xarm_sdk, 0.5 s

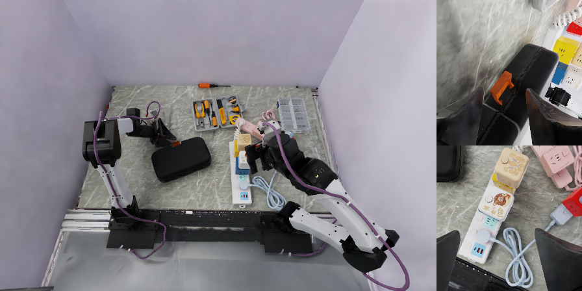R 183 -176 262, 72 37 -59, 46 -89 1, 88. L 367 195 43, 24 -82 -52, 15 -50 85, 49. Camera -192 -40 976, 50 1 -87, 2 -100 0
right.set_servo_cartesian([182.8, -175.8, 262.0, 179.3, -53.9, 27.8])
right.set_gripper_position(849)
left.set_servo_cartesian([367.5, 195.1, 42.6, 121.4, 0.0, 16.3])
left.set_gripper_position(470)

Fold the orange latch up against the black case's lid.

right.set_servo_cartesian([183.2, -175.4, 262.6, 179.4, -54.1, 27.8])
left.set_servo_cartesian([361.7, 178.2, 64.9, 123.5, 1.2, 17.2])
left.set_gripper_position(480)
